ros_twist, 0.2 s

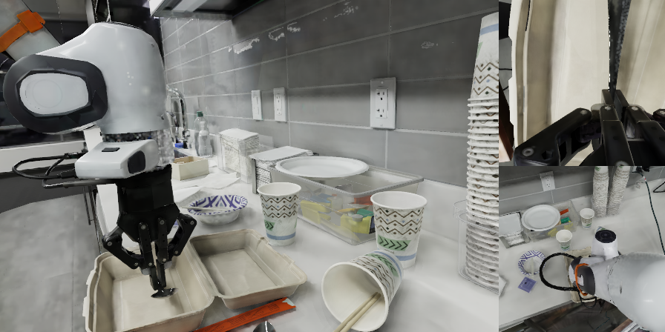R 323 -117 51, -1 -1 -100, 98 -19 -1, 8. Camera 151 -544 307, 63 75 -21, 75 -66 -7

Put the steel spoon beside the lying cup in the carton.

twist: {linear: {x: 0.002, y: 0.000, z: -0.041}, angular: {x: 0.00, y: 0.00, z: 0.00}}
gripper: {position: 0.000}
